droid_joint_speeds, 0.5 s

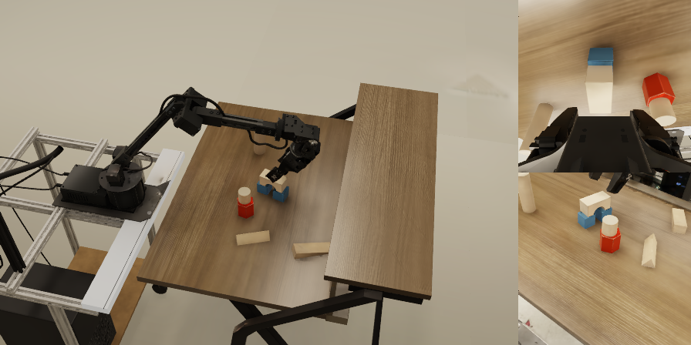R joints 8 41 -31 14 109 24, 361 83 96, -48 15 -87, -28 -96 -2, 50. Camera 548 -877 1057, -17 69 -70, 97 23 0

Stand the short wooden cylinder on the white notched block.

[-0.06, -0.77, 1.07, -0.28, -0.87, -0.15, 0.00]
